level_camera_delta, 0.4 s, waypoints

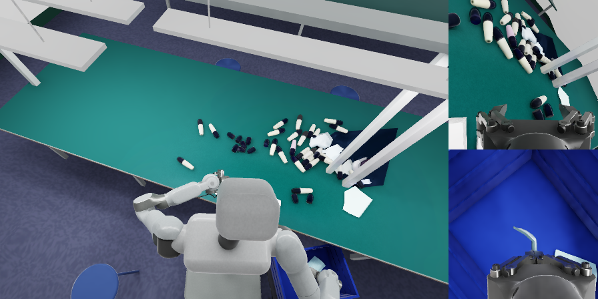R 538 1636 -4, -8 100 5, 48 0 88, 1. L 192 1269 503, 88 41 25, 48 -80 -37, 89. Camera 1454, 1 87 49, 100 -1 0

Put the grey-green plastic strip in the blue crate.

R484589493498502497499 L500500500500500500501
